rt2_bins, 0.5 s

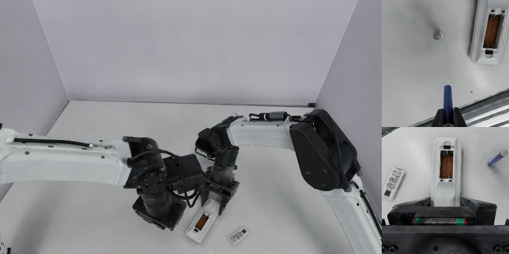R 241 -67 15, -42 19 -89, 50 87 -5, 50. L 145 61 102, 13 -5 -99, -46 -89 -2, 9. Camera -165 1 671, 76 0 -66, 1 -100 2

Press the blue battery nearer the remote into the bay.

0 128 128 128 128 128 128 148 126 104 111 108 83 118 252
